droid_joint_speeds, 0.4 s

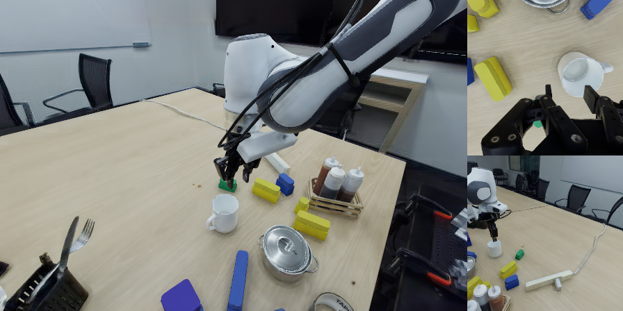R joints 25 36 2 -98 -2 135 41, 599 306 160, -1 0 -100, 24 97 -1, 48. Camera 338 633 534, 54 -62 -57, -73 -68 5

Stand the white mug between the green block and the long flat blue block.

[0.00, 0.00, 0.00, 0.00, 0.00, 0.00, 0.00, 0.46]
